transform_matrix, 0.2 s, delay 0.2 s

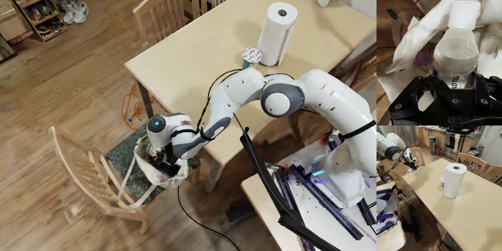R 435 561 -105, 1 -1 -100, -51 86 -2, 59. Camera -8 666 1075, 40 -21 -89, -47 -88 0
matrix: -0.862 -0.507 0.014 0.435 -0.507 0.862 -0.013 0.561 -0.006 -0.019 -1.000 -0.105; gripper: 0.059

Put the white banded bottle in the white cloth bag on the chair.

matrix: -0.864 -0.504 0.008 0.431 -0.504 0.864 -0.004 0.560 -0.005 -0.008 -1.000 -0.105; gripper: 0.019
